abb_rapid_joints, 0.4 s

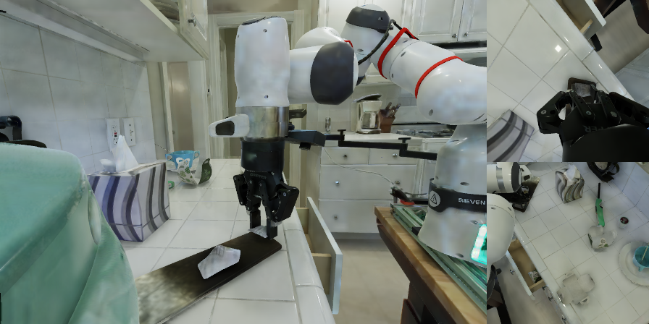R joints -69 61 90 -138 -70 111 18, 440 151 239, 0 0 -100, -73 69 0, 40. Camera 428 550 450, 11 -97 -21, -99 -11 -2
MoveAbsJ [-69.4,60.5,90.2,-137.9,-70.0,111.1,18.0], vmax, fine, tool0;
g_MoveTo 39.5;

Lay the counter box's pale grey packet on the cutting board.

MoveAbsJ [-67.8,60.4,88.9,-137.5,-70.8,111.9,19.7], vmax, fine, tool0;
g_MoveTo 56.1;
